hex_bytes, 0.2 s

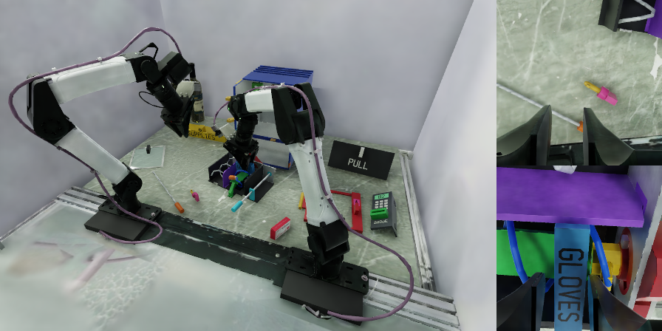R -10 554 791, -21 97 12, 51 0 86, 25. L -212 413 781, 27 86 43, 91 -8 -41, 19. Camera 627, 0 58 82, 100 0 0

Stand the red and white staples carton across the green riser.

7FE800808800800800BA5800800800800800800C89
